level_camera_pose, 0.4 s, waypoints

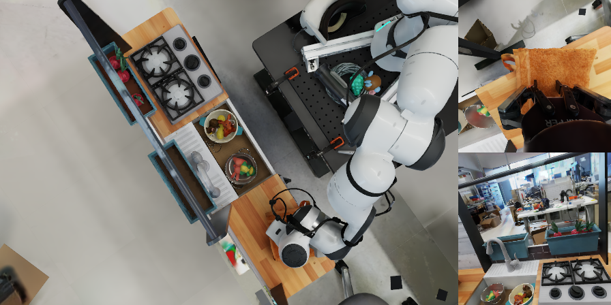R 238 1452 -245, 16 99 4, 14 2 -99, 49. Camera 1473, 1 100 2, 100 -1 0
R560863189516599504514502401049

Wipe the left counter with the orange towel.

R549866209516599503515500401049
